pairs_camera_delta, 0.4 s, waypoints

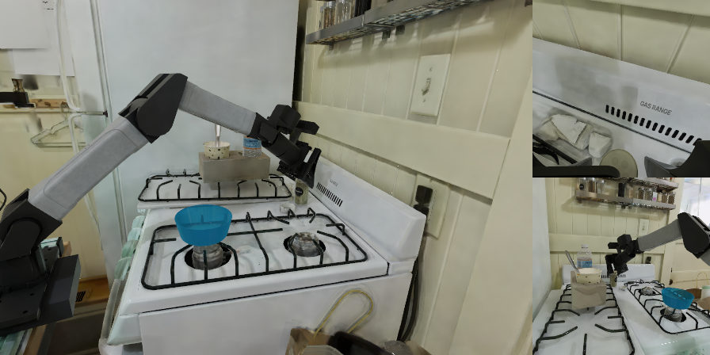R 110 14 842, 64 40 66, 60 27 -75, 64. Camera 367, 4 -95 -31

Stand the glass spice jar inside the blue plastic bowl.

position x=-5 y=+6 z=-2 rotation rx=-0.9 ry=-0.5 rz=+1.4
